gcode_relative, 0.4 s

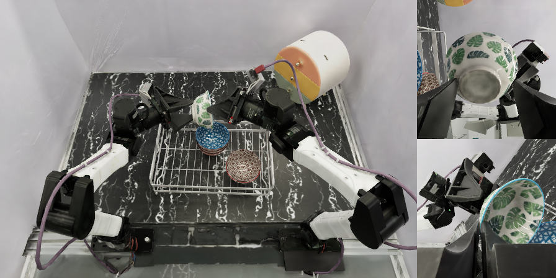R 301 8 326, 54 84 -4, 60 -41 -69, 4. L 329 82 279, 55 -84 -1, 1 0 100, 71. Camera -194 8 960, 52 2 -85, 0 -100 -2

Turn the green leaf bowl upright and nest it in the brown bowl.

T1 G91 G1 X-6.1 Y-2.7 Z-2.6 A-4.8 B0.3 C-0.2 S0.0
T2 G91 G1 X-1.5 Y40.9 Z-1.5 A0.0 B0.5 C0.1 S71.3
